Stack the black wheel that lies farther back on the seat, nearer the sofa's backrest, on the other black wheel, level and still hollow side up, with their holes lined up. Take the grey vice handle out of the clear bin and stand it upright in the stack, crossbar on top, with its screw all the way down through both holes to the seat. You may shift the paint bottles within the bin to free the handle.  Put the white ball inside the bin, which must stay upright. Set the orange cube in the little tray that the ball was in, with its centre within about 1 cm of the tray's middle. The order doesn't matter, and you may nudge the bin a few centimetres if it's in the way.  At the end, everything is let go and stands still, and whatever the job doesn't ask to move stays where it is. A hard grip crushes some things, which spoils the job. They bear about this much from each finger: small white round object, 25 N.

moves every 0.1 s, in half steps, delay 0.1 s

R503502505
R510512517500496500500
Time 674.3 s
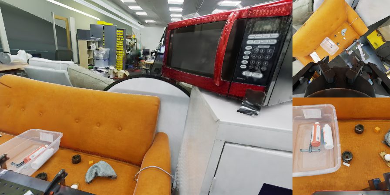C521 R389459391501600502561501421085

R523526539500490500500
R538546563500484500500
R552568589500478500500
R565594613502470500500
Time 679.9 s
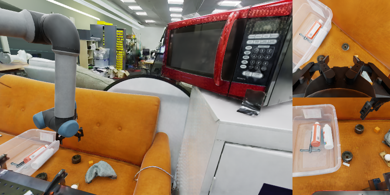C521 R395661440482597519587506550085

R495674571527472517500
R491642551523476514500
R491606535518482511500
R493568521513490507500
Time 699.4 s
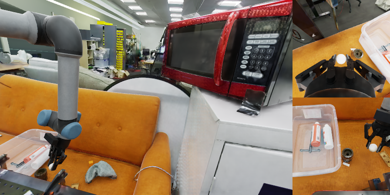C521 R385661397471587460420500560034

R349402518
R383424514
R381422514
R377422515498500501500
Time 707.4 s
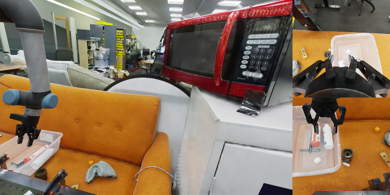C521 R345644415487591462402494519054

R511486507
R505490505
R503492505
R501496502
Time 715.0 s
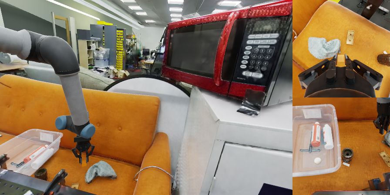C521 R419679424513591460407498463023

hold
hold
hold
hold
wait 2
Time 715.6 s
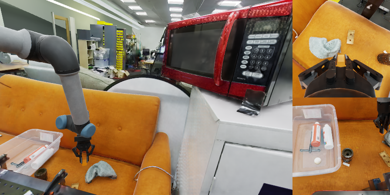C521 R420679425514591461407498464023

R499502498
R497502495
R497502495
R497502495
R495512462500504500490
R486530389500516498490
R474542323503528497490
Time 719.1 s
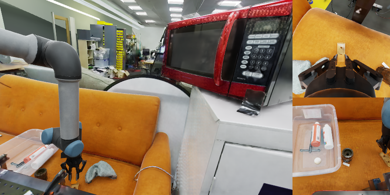C521 R416685399509591460403500477023

R507518456
R506522450
R507524446
R507522448
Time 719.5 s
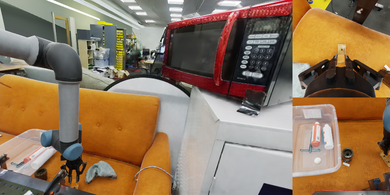C521 R417687395509591461403500477023

R504526460
R499526473
R496526483
R497526489
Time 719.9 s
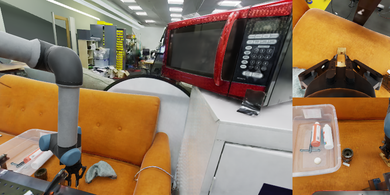C521 R418689392509591461403500477023

R496522493
R498520493
R496516493
R496514493
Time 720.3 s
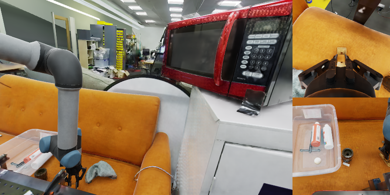C521 R418691392509591461403500477023

R496510493500500500514
R496508493500500500507
R496506493500500500507
R496506493500500500507
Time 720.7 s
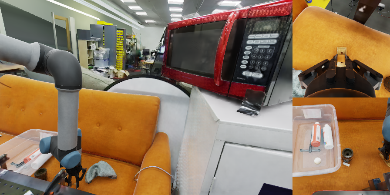C521 R418692392509591461403500477024

R496506493500500500507
R498504493
R497490497
R498478501
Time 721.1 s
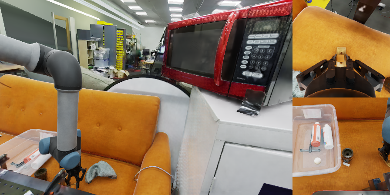C521 R417693391509592461403500477030

R491436512501506496500
R484398525503514495500
R474402529504516493500
R469416527504516493500
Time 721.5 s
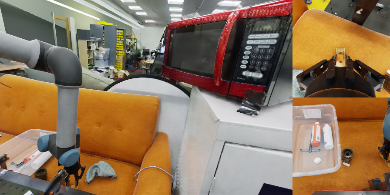C521 R416685392509592461402501480030

R463440526504514493500
R461456523504514493500
R460466521506514493500
R458470520505514495500
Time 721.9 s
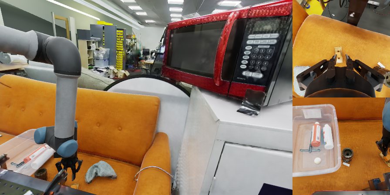C521 R412679394510592461401504485030

R458474520505512495500
R465478518503510495500
R465478518503510495500
R465478518503510495500
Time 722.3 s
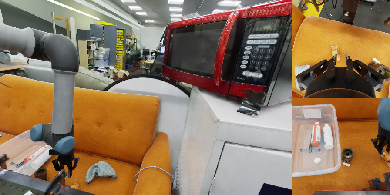C521 R406677396510592463401507491030

R463476518503512495500
R460476519505512495500
R458474518505512495500
R458474520505512495500
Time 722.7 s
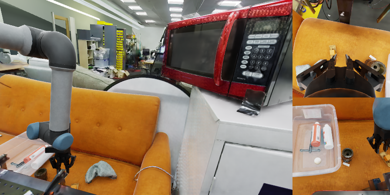C521 R401675397510593463400509496030

R458474520505512495500
R465478518503510495500
R465478518503510495500
R463478518503512495500
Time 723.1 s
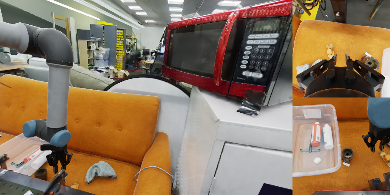C521 R396672399510593465401511501030

R461476517503512495500
R458476518503512495500
R456476518505512495500
R456476518505512495500
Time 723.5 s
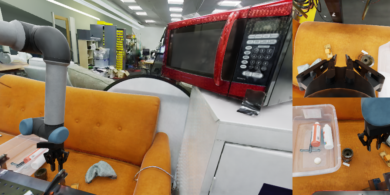C521 R392670401510593465401513506030

R456474518505512495500
R463478518503510497500
R463478518503510497500
R463478518503512497500
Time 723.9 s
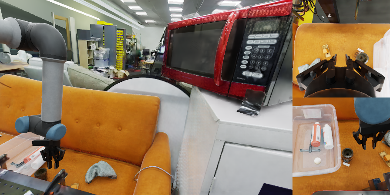C521 R387668402510594466402515511030

R461476517503512495500
R458476518503512495500
R458474518505512495500
R456474518505512495500
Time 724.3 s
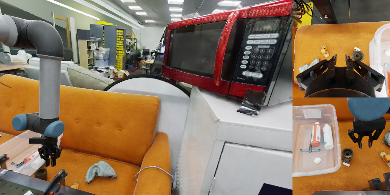C521 R382666404511594467403517515030

R456474518505512495500
R463478518503510497500
R463478518503510497500
R463478518503512497500
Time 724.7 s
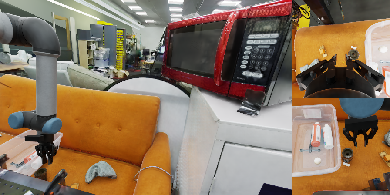C521 R378665405511594468404518520030

R461476517503512495500
R456476518503512495500
R456474518503512495500
R454474518505512495500
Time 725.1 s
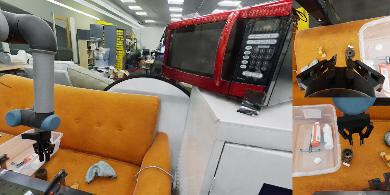C521 R372662407511594469405520525030

R454474518505512495500
R461478515503510495500
R463478516503512495500
R461478517503512495500
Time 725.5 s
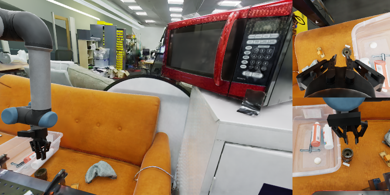C521 R367660408512595470407521530030

R459476517503512495500
R456476518505512495500
R456474518505512495500
R456474518505512497500
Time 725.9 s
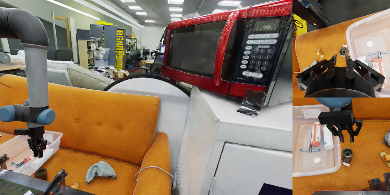C521 R363658410512595471409523535030

R456474518503512497500
R461478515503510497500
R461478515503510497500
R461478515503510495500
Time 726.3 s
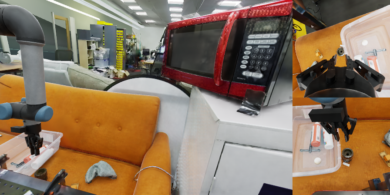C521 R358656411512595471411523539030

R459476517503512495500
R456476518503512495500
R456474520505512495500
R454474519505512495500
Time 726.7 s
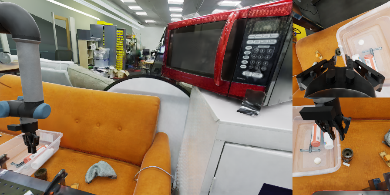C521 R354654412513595472413525543030

R453474521505512495500
R460478519503512497500
R461478517503512497500
R460478519503512497500
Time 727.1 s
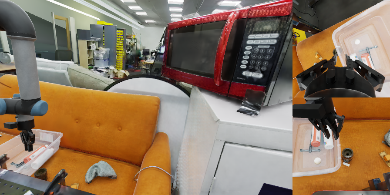C521 R348652414513595473416526548030

R460476521505512495500
R457474522505512495500
R455474522505512495500
R455474522505512495500
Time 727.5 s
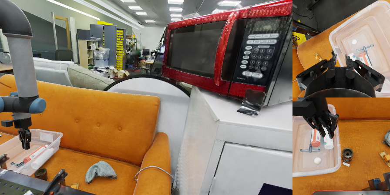C521 R343650415514595473419527553030

R455474522505512495500
R460476519505510495500
R462478519505510497500
R465478518503508497500
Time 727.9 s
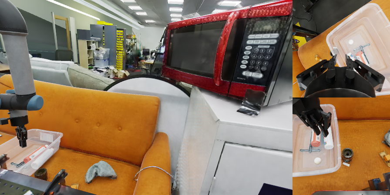C521 R339648417515595474422527556030

R467480518503508497500
R469480517503508497500
R473482516503508497500
R475482517503506497500
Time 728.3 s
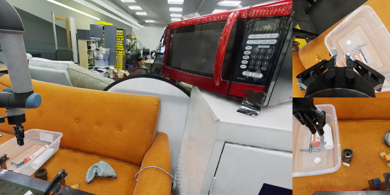C521 R335647418515595474425528560030

R478484515502506499500
R478484515502506499500
R480484514502506499500
R482486514
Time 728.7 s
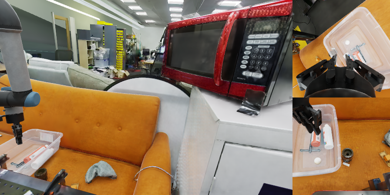C521 R332646419516595475427528562030

R483486512
R484486513502504499500
R487488511
R487488511
